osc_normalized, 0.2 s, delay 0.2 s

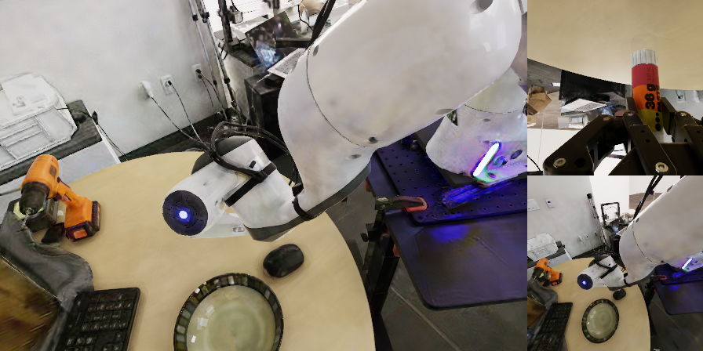R 532 -85 92, -7 -80 -60, 99 -10 2, 29. Camera 427 458 616, 2 -71 -70, -99 9 -12

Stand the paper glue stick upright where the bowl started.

[0.000, 0.000, 0.000, -0.001, 0.004, -0.002, 0.99]
